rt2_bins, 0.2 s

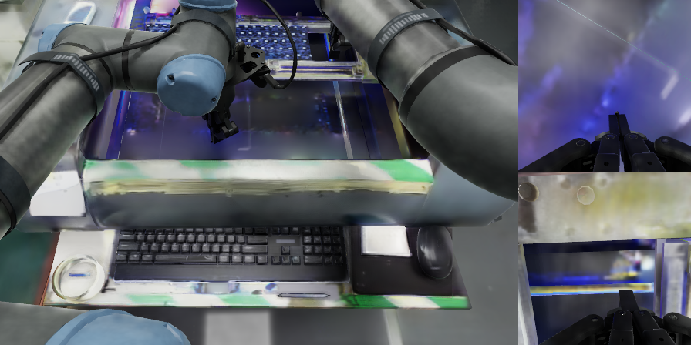R 739 -422 136, 0 0 -100, -96 26 0, 0. L 600 -113 105, 0 0 -100, -96 -28 0, 3. Camera 141 -31 700, 50 -20 -84, -29 -95 5

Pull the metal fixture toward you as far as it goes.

0 128 128 128 128 128 128 255 128 129 141 128 128 128 255
